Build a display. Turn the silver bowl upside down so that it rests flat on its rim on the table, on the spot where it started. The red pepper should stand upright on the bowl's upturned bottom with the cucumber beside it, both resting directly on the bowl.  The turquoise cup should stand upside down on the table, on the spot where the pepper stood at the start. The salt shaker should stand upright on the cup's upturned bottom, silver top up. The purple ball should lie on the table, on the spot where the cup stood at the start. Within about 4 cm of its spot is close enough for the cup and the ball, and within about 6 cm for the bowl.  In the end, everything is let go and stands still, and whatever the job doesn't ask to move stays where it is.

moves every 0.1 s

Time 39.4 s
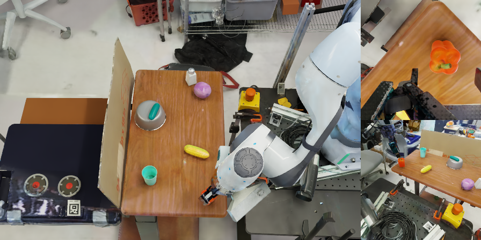C559 R526793361484597518424500435070e612655399

R496507497
R495505496
R495504496
R494503496
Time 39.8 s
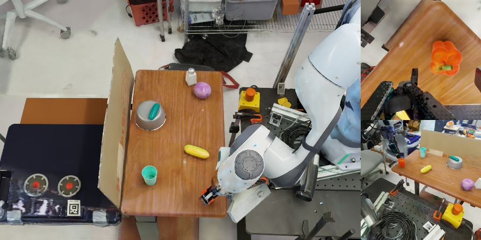C559 R526793361484597519424500435070e612655399

R495503496
R496503497
R497502498
hold
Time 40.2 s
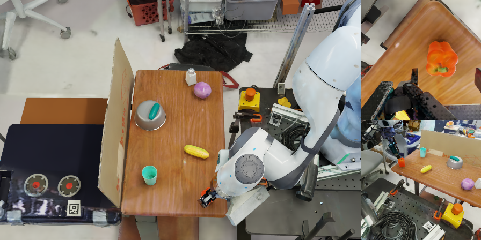C559 R524794360483597520424500435070e610656398

hold
hold
R501498501
R501499501
R501499501
R501499501
R501499501
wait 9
R499507503
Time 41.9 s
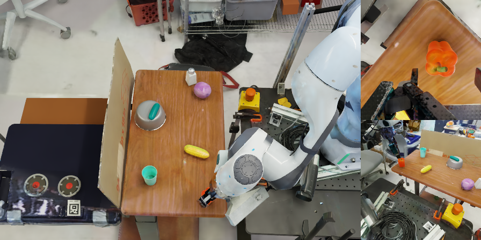C559 R524794360483596520424500435070e610656398

R497515505
R497516505499499499500
R497521504
R496523501
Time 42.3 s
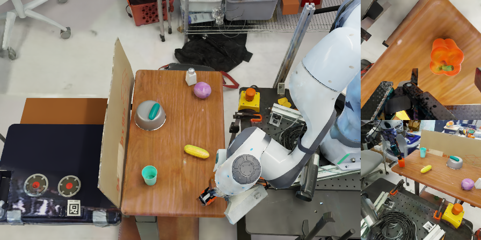C559 R524797363484596522424502435070e608657398

R495523499
R494522498
R494519496497500501500
R493518495497500501500
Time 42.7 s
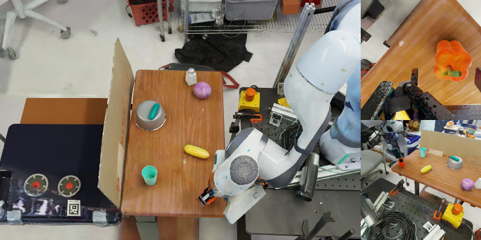C559 R524800364484596522425503434070e606658397

R493517495497501501500
R492518494497501501500
R492517494497500501500
R492515493497500501500
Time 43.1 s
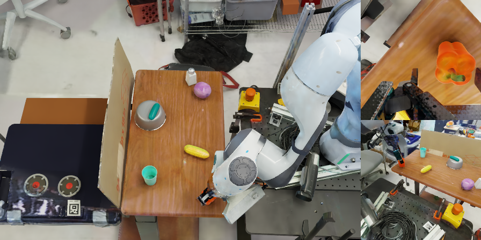C559 R524803365485596522424503435070e604659397

R493512492496500501500
R494510492496500502500
R494509492496500502500
R495508493497500501460
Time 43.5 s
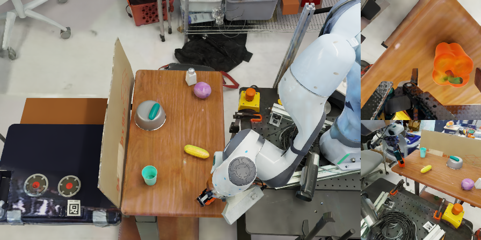C559 R523804364484596521425501434068e603660397

R497508494498500501460
R497506496498500500460
R498503497499500500460
R498501499500501500460
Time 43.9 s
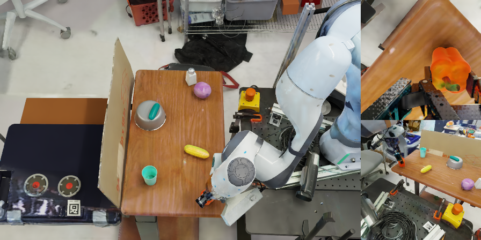C559 R522806363483597519424500434041e602661397

R500501500500500500460
R501501500500500500460
R501501500500500500460
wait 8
R499489502500499500490
R498478504500497500490
R489465518500495499490
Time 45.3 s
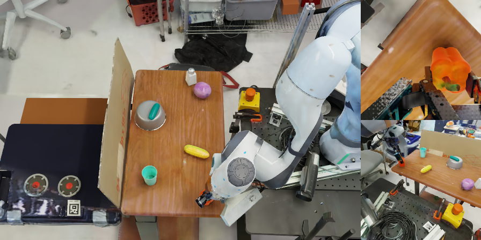C559 R521805363483597519425500434041e602660397

R480452532500492499490
R471444548500491499490
R467441559501490499490
R471451557501490498490
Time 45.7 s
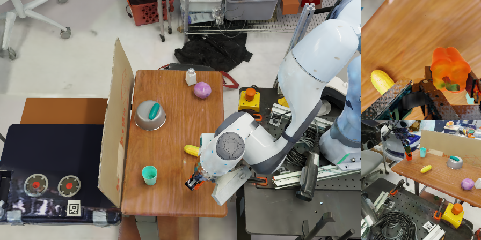C559 R511793375480597516431498428041e606657402

R476461552501491498490
R481470545501491497490
R488478532501493497490
R486482531501493497490
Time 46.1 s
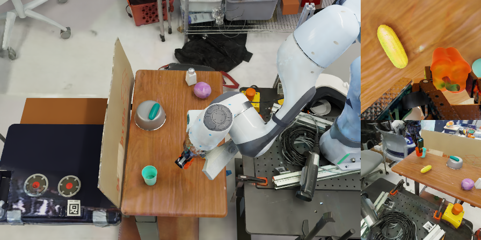C559 R504787388479596516436498423041e608656406

R484485533501493497490
R479486538500492497490
R482489531500493497490
R480492532499493498490
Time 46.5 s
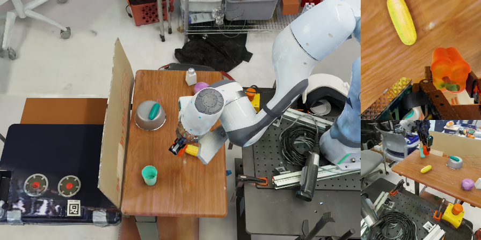C559 R498785398478596515441500419041e607656408

R478494532499493498490
R474495535499492498490
R477495529499493499490
R475495530499493499490
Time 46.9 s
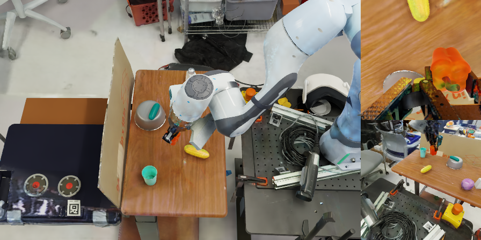C559 R493785409478596515446501416041e604658411

R474495531498493499490
R471494534498492499490
R475494528498493499490
R474495530498493500490
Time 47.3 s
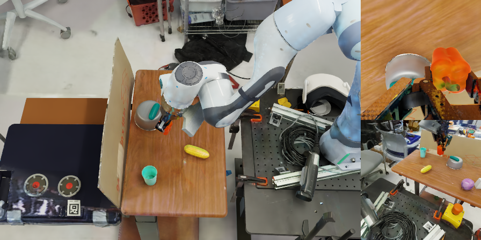C559 R486785418478597514450501413041e600660414

R473495531498493500490
R471494534498492500490
R475494528498493500490
R474494529498493499490
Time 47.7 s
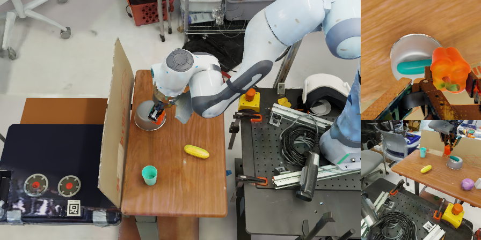C559 R479785429477596513455501411041e596663418

R474495528498493499490
R473494528498493499490
R480494521498494499490
R483495518497494498490
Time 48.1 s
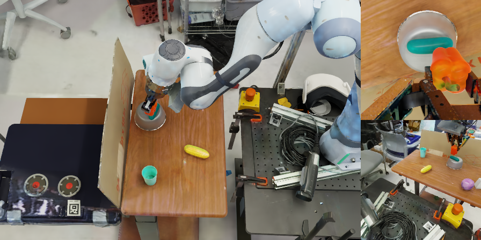C559 R473785437475596513459502409041e592666421

R485495514497495498490
R487494513497495498490
R489494511497496498490
R491494509497496497490
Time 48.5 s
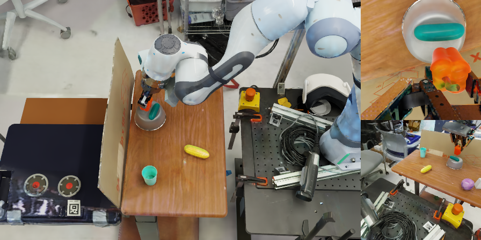C559 R469786443474596512462501407041e589669423

R494493504497497497490
R496495502497497497490
R498497500497496497490
R499499499497496497490
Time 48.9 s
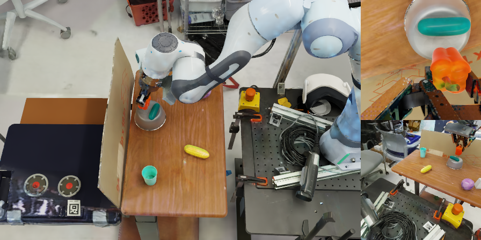C559 R467787444474596512464502407041e587671424

R499501500497496497490
R499499500497497498490
R499496499497497498490
R499493498497498499490
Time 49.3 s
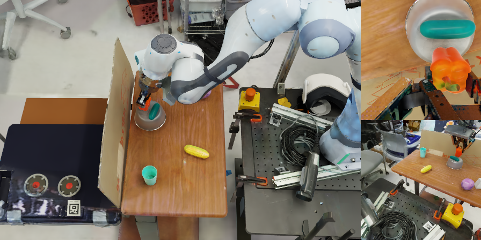C559 R467789445475596511465502406041e586672425

R499491498497498499490
R499491497497498499490
R499491497497498499490
R500492498498498499490
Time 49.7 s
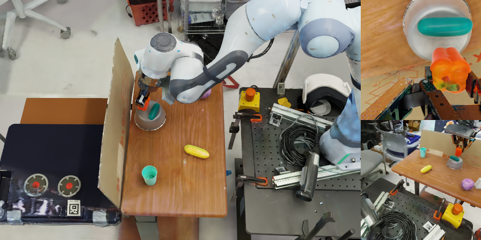C559 R466788444475596509466500406041e586672425

R502494499
R503496500
R504498500
R503498500
